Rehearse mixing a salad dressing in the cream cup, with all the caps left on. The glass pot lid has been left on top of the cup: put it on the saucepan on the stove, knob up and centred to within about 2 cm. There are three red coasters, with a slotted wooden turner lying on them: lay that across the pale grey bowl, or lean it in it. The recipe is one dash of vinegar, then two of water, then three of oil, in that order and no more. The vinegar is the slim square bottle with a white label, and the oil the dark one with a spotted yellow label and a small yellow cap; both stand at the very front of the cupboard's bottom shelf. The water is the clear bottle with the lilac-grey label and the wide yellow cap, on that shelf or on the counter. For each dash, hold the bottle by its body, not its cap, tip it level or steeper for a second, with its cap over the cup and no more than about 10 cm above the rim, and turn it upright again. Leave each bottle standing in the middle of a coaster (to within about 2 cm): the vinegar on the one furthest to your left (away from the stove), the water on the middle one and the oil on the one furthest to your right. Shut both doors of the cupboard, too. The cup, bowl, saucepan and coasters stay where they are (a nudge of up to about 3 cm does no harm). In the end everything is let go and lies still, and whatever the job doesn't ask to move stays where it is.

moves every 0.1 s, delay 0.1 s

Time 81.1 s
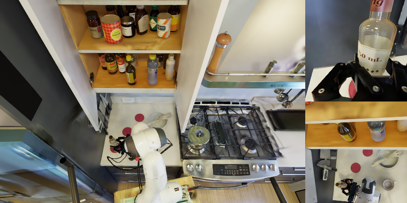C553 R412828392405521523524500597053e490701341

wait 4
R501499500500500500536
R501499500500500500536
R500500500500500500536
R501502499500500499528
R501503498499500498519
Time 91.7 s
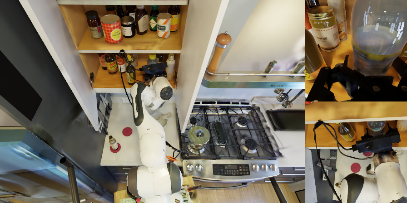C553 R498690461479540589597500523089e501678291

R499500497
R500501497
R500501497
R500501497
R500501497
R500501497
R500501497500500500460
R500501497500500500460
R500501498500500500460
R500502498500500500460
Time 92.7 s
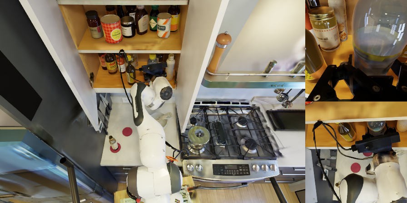C553 R498690461479540589597500523066e501678291

R500502498500500500460
R500502498500500500460
R500502499500499500460
R500502499500499500460
R500502500
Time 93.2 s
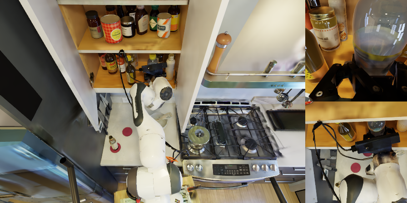C553 R498690461479540589597500523063e501678290

R500502500
R500502500
R500502500
R501493496
R502485491
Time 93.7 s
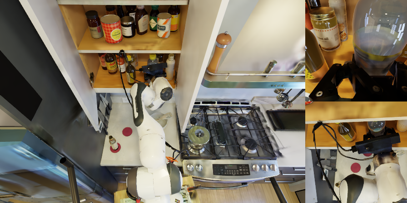C553 R498690461479539590597500523063e500678289

R504482478
R506480466
R506485454
R504491447
R502496446
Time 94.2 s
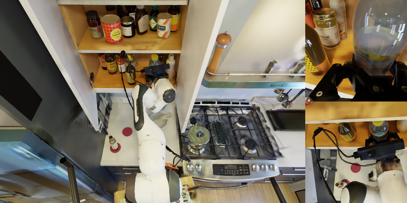C553 R501687451479540589597500523063e499678281

R500503447500497500490
R498509448500496500490
R498513449500496500490
R497509462
R494513465501497500490
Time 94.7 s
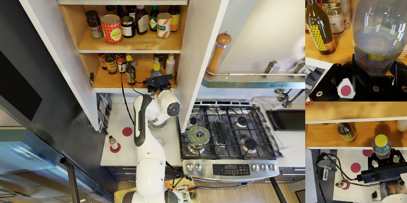C553 R503691434477540589597500525063e497681265

R492518467501496500490
R491524466501495500490
R493516474501496500490
R492518476501496499490
R490520478502496499490
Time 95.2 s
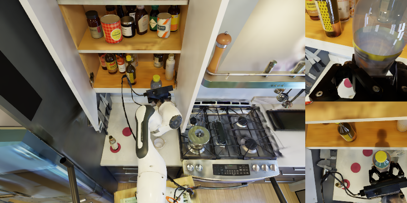C553 R502702424473541587596501529063e499685255

R489526478502495499490
R492517483502496500490
R492519486503497500490
R491521487503497499490
R489527488503496499490
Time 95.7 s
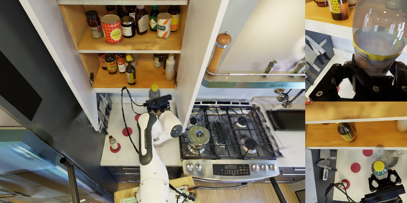C553 R499715417468541585594502535063e502687249

R492518491503497499490
R492519493503497499490
R491520494503496499490
R489526494503496499490
R492516496503497499490
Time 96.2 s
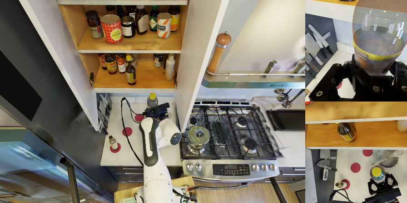C553 R496730413463541583592502540063e508687248

R492518498503497499490
R492520499503497499490
R491527500503496499490
R494519503502497499490
R494521504501497498490
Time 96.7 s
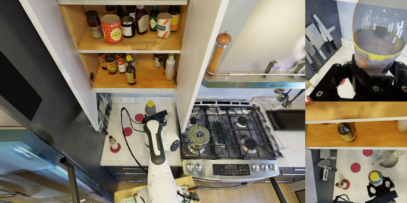C553 R492743409459540582590502544063e513687249

R494523505502497498490
R491529504502496499490
R493520506502497499490
R493521506502497499490
R493523505502497500490
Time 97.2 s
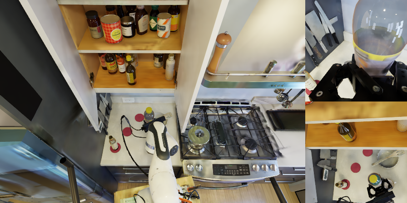C553 R490757407457541580588501547063e514684254

R492529504502497500490
R495520506502498500490
R496522506
R495524506
R493530504
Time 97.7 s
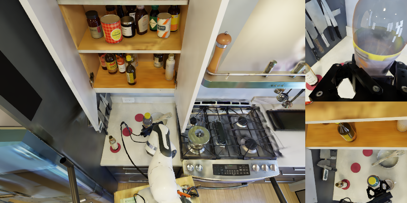C553 R487770404455541580587502548063e512682259

R494522506
R493525506
R492526507
R490533505
R492525507
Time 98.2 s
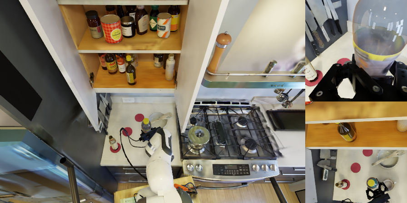C553 R484783401455540580588501548063e509680267

R492527507
R491529507
R489535506
R491527507
R491527508
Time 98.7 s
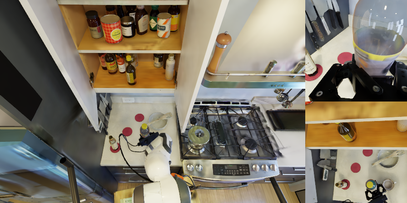C553 R481797398456541580588501548063e507678278

R492524509
R491523509
R492521509
R493515510
R494512511
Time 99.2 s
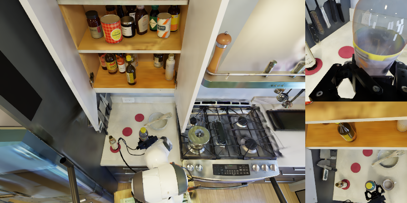C553 R479806397456541580588500548063e506678289

R495508511
R495506512
R495505512
R495505512
R495505512
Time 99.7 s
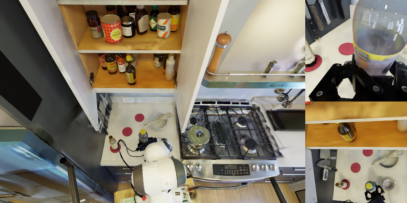C553 R478811396456541580588500548063e505678295

R495505512
R495502513498503509490
R495499513493507517490
R495497514486513531490
R495495514481518542490
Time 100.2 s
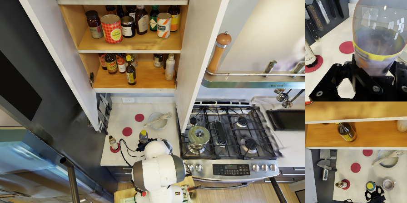C553 R478814395456541580590513542063e505678299

R495494515477522550490
R495494515475524554490
R495494514473525556490
R494494514473525557490
R493494514473525558490
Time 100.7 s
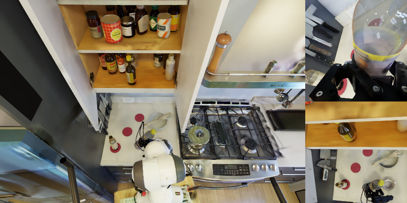C553 R479814396457541580568573499063e505678299

R492493514473525558490
R492493514474523555490
R492494514476522552490
R493494514480517543490
R493494514484513535490
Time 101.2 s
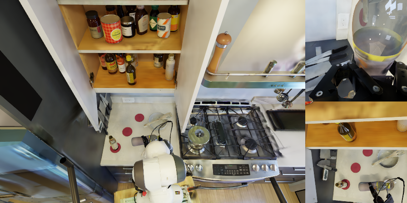C553 R479814396457541581504590457063e506678299

R493494514490507523490
R493494514495503514490
R493494514498500508490
R493494514500499505490
R494494514500498504490
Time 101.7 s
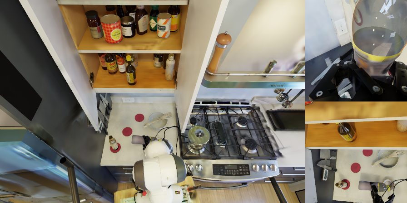C553 R479814396457541580486585449063e506678299

R494494514501498503490
R495495512
R496498509
R498500504
hold
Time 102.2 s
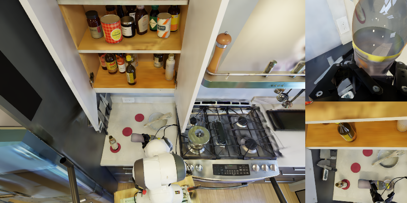C553 R477812399455539580484585449063e506679300

hold
hold
hold
hold
hold
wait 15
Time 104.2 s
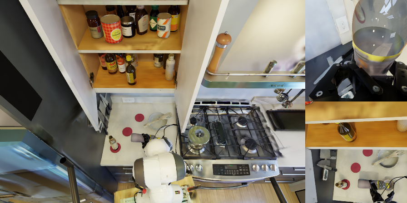C553 R477812399455539580484585449063e506679301

R500499500504496492490
R500500500508492484490
R500500500515486470490
R500501500520481460490
R500501500524477452490
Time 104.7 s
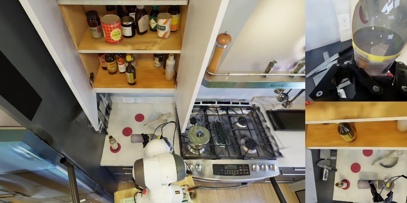C553 R477812399454539580510592461063e506679300

R500502500526476448490
R500502500527475446490
R501502500528475445490
R501502500528475445490
R501502500528475445490
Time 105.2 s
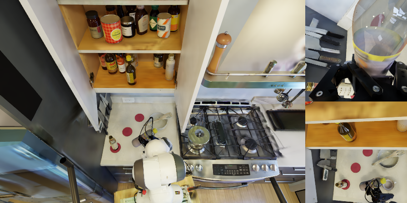C553 R477812399454539580572569508063e506679300

R501502501527476448490
R501502501525478450490
R501502501521482459490
R501502501516486467490
R501502501510492480490
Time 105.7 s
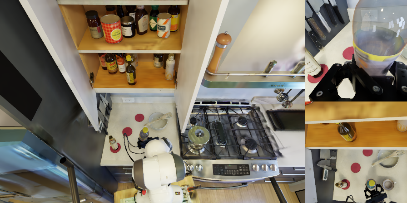C553 R477811399454539579588510546063e505679300

R501502501505496489490
R500502501498503503490
R500502501492508514490
R500502501484515529490
R500502501478521540490
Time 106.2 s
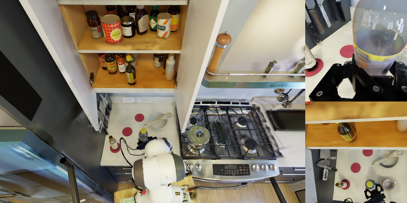C553 R477812399454539580588514545063e505679300

R500502501474524548490
R500501502472526552490
R499501502470527554490
R498501502470528556490
R497501501470528556490
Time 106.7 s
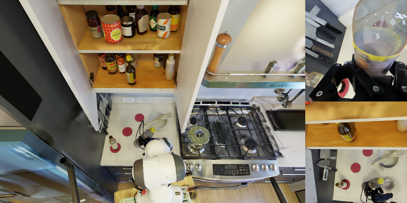C553 R477812399454539580567574502063e505679300

R498501501470527557490
R498500502471526554490
R498500502473525551490
R498500502478520541490
R498501502482516534490
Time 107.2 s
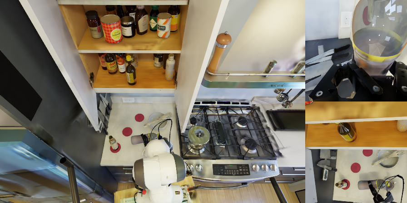C553 R477812399455539580505591458063e506679300

R498501502488510522490
R498501502493506513490
R497501502496503506490
R497501502498501504490
R498501502498501502490
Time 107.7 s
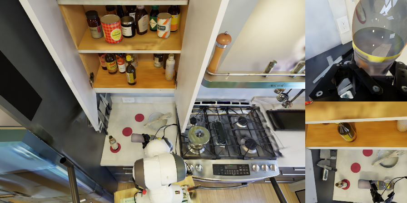C553 R477812399455539580486586450063e506679300

R498501502
R498501502
R499501502
R500501502
R501501502
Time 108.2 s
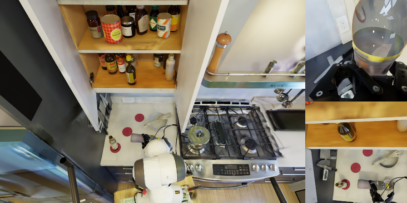C553 R477812399454539580484585449063e506679300

R501501502
R501501502
R501502502
R501502501
hold
hold
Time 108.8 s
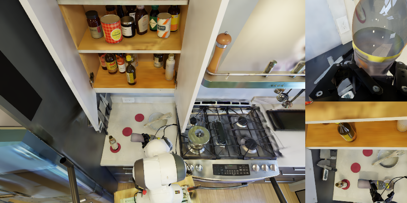C553 R477812399455539580484585449063e506679300

hold
hold
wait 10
R500500500505496492490
R500500500509492484490
R500500500516485471490
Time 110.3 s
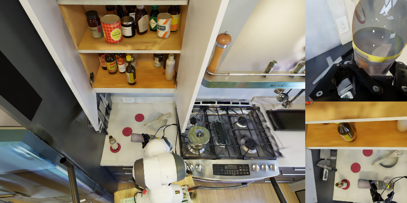C553 R477812399455540580490587451063e506679300

R500500500521480461490
R499499500525476453490
R499499500527474448490
R500500500528474446490
R502500500529474445490
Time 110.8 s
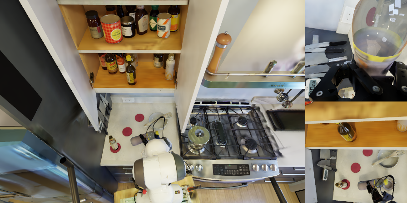C553 R476812399454540579550586486063e506679300

R503500500529474445490
R504500500529474444490
R504500499528475447490
R504501499526477450490
R504501499521481459490
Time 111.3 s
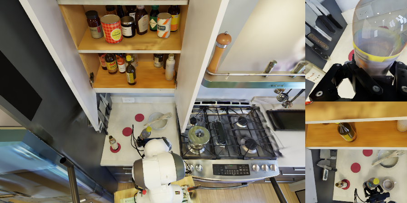C553 R476812399454540580588532535063e505679301

R503501499517485467490
R494500506511489479490
R485499514506491489490
R475498523503492495490
R469499529501492497490
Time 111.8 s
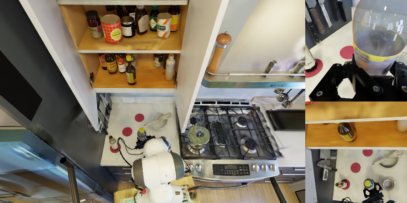C553 R473811402453539579586502551063e504679302

R472501525500493498490
R469503526499493498490
R467504527499493499490
R464504530499492499490
R473505523499494499490
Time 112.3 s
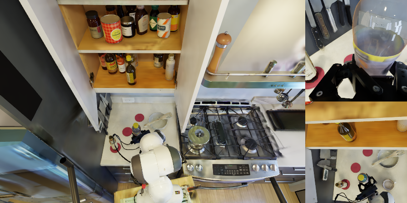C553 R461809412447538576582500557063e502681309

R472506524498493499490
R471507525498493499490
R466506529498492500490
R472506523498493500490
R471512524498494500490
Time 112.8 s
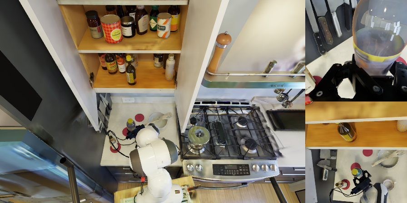C553 R450809421442538572578498563063e499684318

R470517526498494500490
R470519526498494500490
R472525524498494500490
R477529520498495500490
R482530517498495500490
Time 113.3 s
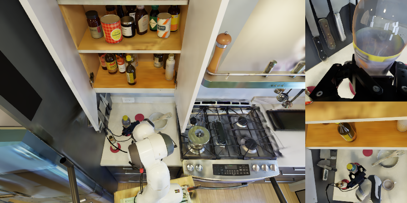C553 R440814430438538569574499567063e496690327

R488525512498496500490
R492522508499497500490
R495519504
R497516501
R497514500
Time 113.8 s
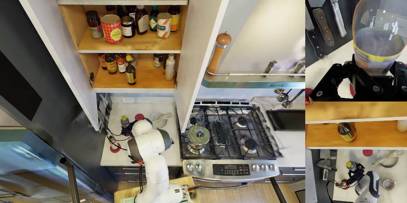C553 R437823432438541567573501568063e495695335

R497512500
R498508501
R498507501
R499507501
R499507500
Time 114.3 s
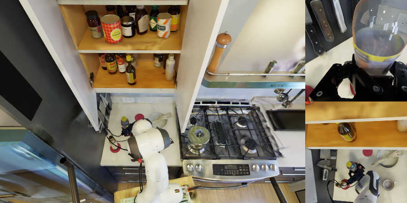C553 R437826432437541566573501568063e494697338

R499506500
R500504500
R500504500
R500504500
R500504500
R501504500
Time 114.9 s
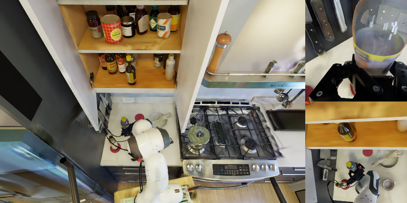C553 R436826433437540566573500569063e494698338

R501504499
R502504499
R502505498
R502505498
R502505498
